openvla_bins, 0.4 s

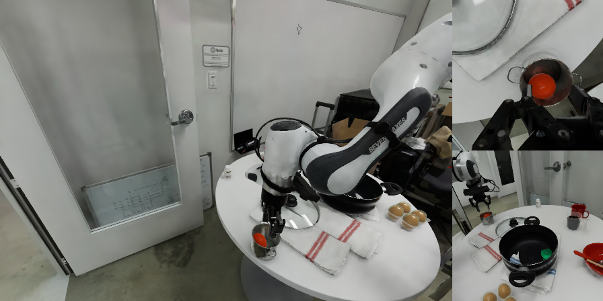R 135 244 577, -1 90 44, 11 44 -89, 56. Camera 582, 1 -89 -45

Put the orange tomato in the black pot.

128 129 128 128 128 128 168
